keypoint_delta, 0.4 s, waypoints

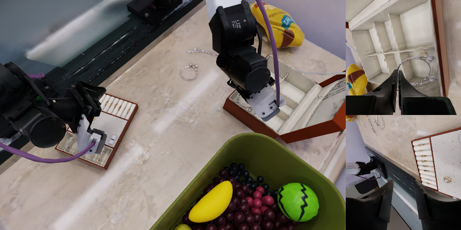R -183 497 295, 64 64 43, -46 76 -45, 39. L 240 542 349, 67 74 -11, -70 58 -42, 3. Camera 622, 0 89 45, 100 0 0

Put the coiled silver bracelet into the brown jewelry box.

R500500500502497502498503498 L502518499503499502497504498
